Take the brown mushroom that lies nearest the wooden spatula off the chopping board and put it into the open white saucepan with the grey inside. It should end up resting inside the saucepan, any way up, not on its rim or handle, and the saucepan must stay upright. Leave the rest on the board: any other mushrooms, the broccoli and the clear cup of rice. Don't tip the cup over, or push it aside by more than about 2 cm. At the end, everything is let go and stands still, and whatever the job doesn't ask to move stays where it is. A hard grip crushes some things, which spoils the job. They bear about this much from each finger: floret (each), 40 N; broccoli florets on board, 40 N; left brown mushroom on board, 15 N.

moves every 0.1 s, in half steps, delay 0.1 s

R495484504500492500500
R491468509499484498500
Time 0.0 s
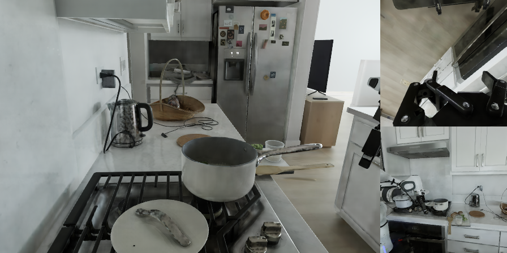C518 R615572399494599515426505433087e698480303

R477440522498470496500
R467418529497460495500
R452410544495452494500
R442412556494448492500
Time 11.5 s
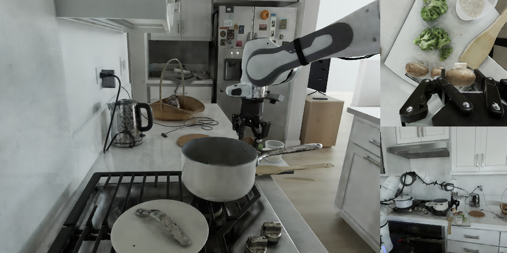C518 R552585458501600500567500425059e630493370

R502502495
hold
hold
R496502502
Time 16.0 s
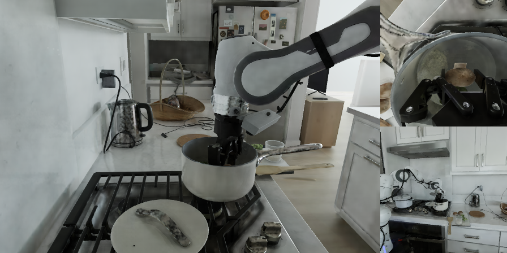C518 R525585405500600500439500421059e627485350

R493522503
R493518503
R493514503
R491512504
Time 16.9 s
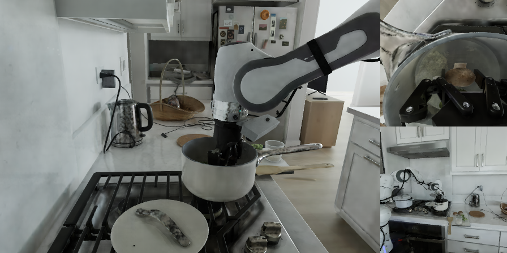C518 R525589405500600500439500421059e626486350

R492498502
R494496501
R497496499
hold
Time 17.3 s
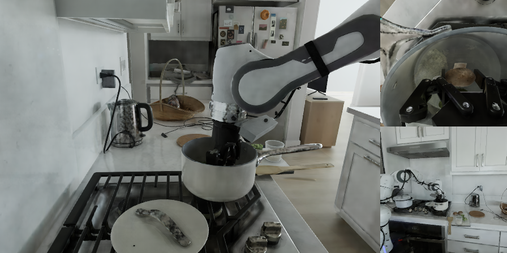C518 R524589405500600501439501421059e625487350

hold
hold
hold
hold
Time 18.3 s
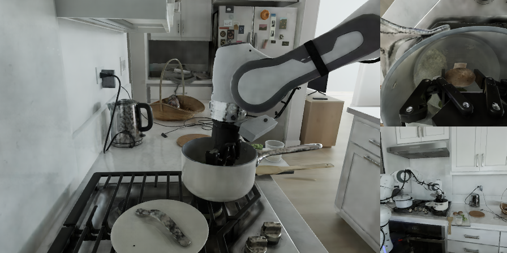C518 R524589405500600500438500421060e625487350

R500498500500500500513
hold
hold
hold
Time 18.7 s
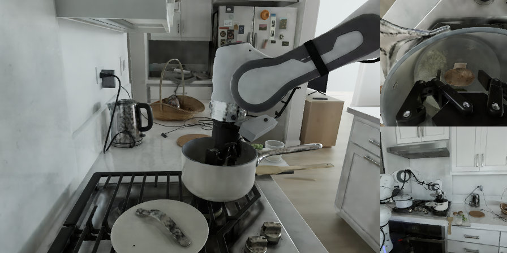C518 R524589405500600500438500421074e625487350

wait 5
R500486500
R500472500
R502442499
R504416498
R506388499
R509368500
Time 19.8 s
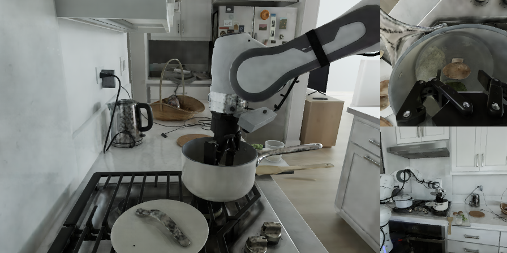C518 R523582405500600500438500421074e626486350

R512366501
R512374501
R511400504
R510424507
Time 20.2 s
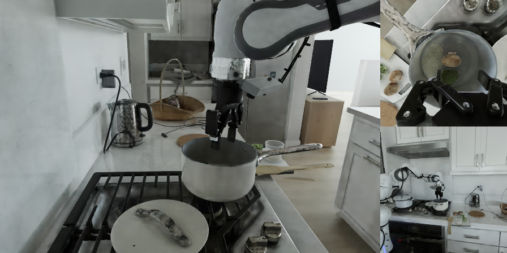C518 R523562404499600499439498421074e630483349

R509458509
R508482512
R508496512
R508500512
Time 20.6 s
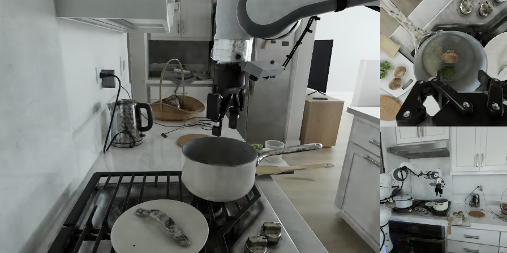C518 R523555404499600499439498421074e631483349

R508500512
R508500512
R506500513
R504500509
R503500505
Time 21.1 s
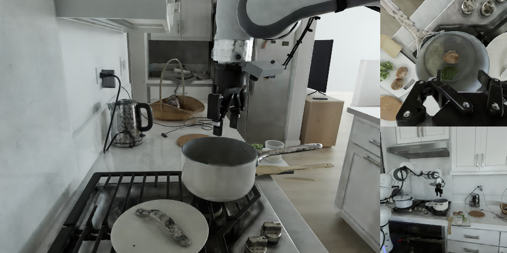C518 R524555405500600500438500421074e631483349

hold
hold
hold
hold
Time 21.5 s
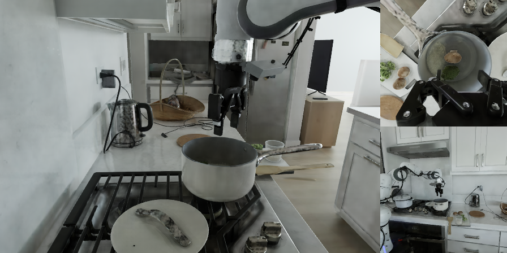C518 R524555405500600500438500421074e631483349

hold
hold
hold
hold
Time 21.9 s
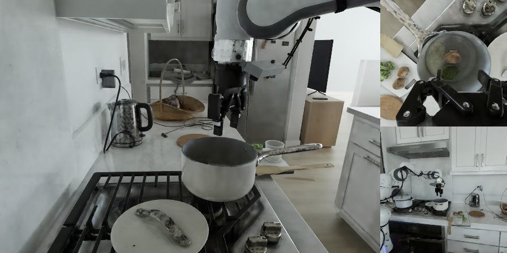C518 R524555405500600500438500421074e631483349

hold
hold
hold
hold
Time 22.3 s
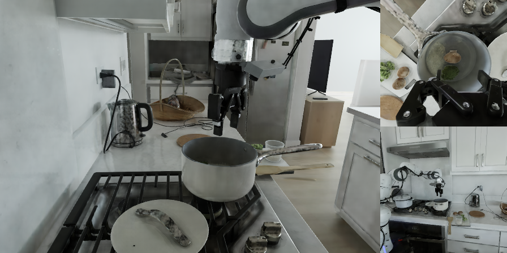C518 R524555405500600500438500421074e631483349

hold
hold
hold
hold
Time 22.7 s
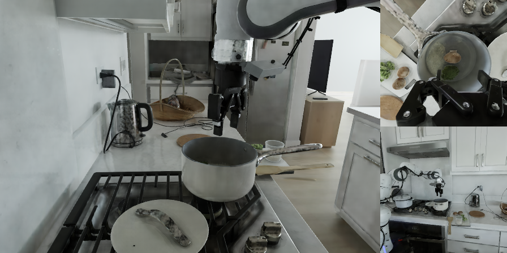C518 R524555405500600500438500421074e631483349

hold
hold
hold
hold
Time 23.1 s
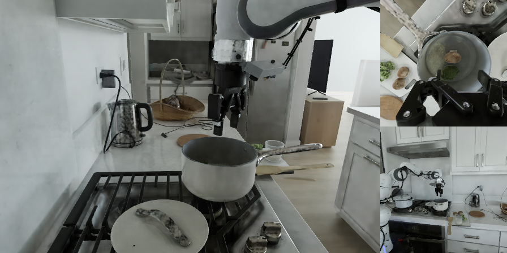C518 R524555405500600500438500421074e631483349

done
